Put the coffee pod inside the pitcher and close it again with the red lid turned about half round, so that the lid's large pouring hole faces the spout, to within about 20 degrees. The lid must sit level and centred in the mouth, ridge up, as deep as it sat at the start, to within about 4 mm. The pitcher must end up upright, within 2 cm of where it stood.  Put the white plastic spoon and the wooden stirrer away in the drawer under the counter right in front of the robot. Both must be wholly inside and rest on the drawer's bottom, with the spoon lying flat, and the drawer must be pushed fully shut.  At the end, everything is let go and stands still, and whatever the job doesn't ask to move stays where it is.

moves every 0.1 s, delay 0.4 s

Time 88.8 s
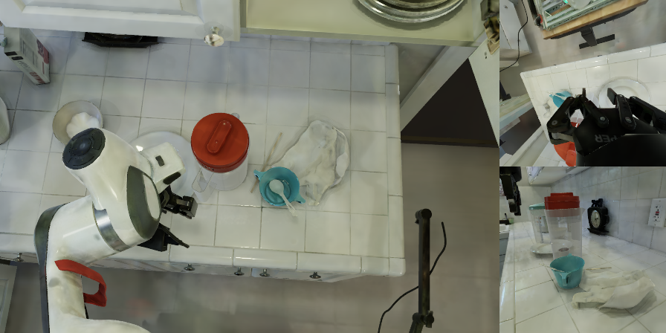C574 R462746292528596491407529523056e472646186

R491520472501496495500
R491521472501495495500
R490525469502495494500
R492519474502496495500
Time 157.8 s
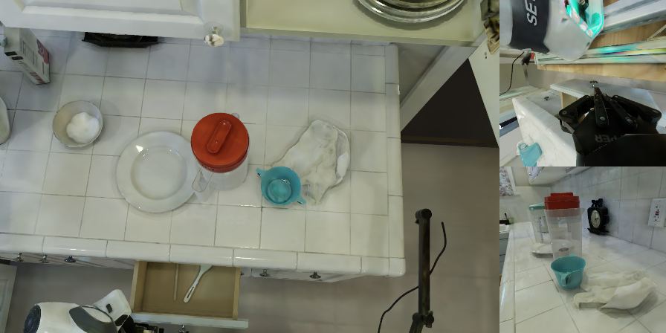C574 R447806231556582491418557505000e455647201

R501511500502501500500
R501511500
R499508500
R498505499
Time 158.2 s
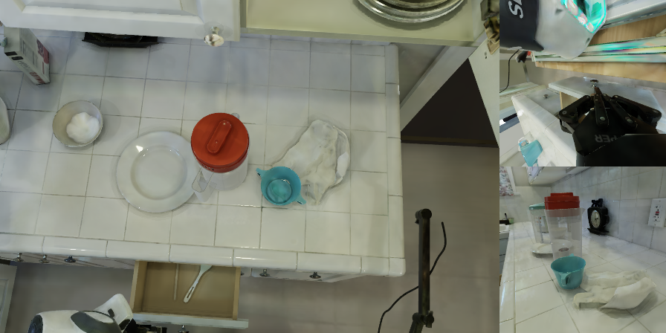C574 R448809231557582496418557505000e454647204

R497503500
R497502501
R497501501
R497501501
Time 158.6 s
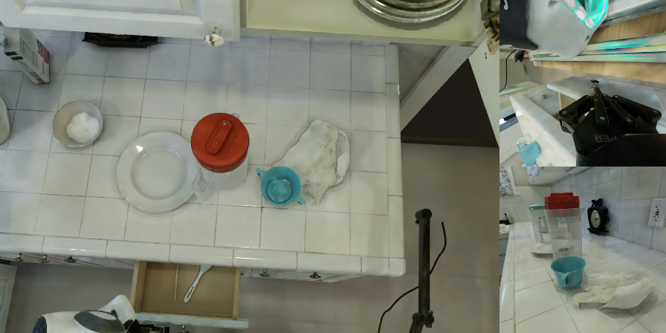C574 R449812231557582497418557505000e452648207

R498501500
hold
hold
hold
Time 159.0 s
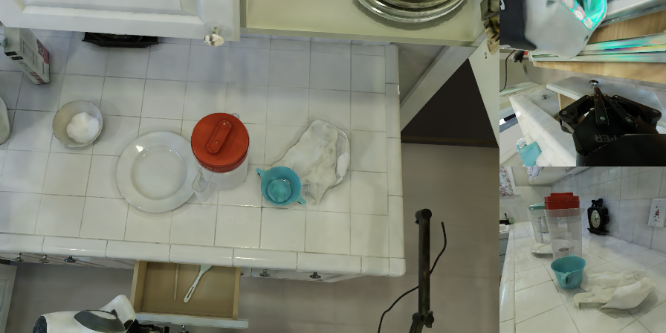C574 R449812232557582497418557506000e452648208

hold
hold
hold
R500500503
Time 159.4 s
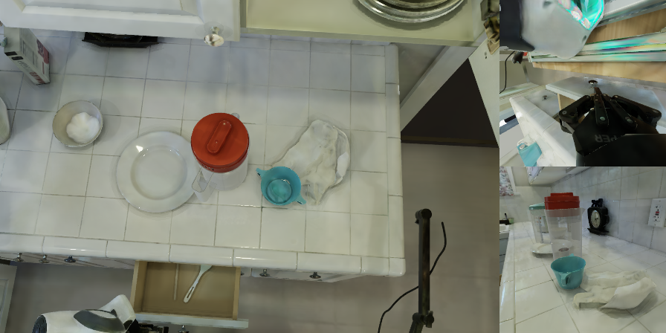C574 R448812232557582496418557507000e452648208

R500500505
R500500507
R501500508
R501500509501499501500
R502500509502499501500
R502500513504498501500
R502500517505497502500
